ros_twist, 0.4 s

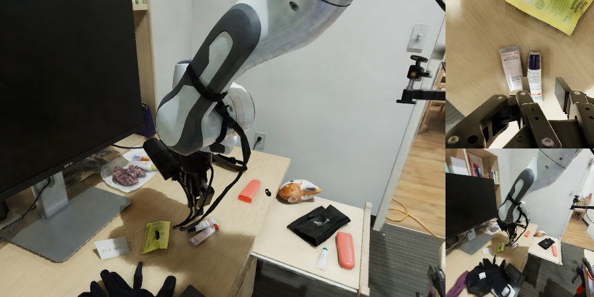R 632 -74 73, 0 0 -100, 91 -42 0, 32. Camera 262 384 536, 49 -74 -46, -82 -57 5

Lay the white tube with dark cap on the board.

twist: {linear: {x: 0.016, y: 0.037, z: -0.076}, angular: {x: 0.00, y: 0.00, z: 0.06}}
gripper: {position: 0.032}
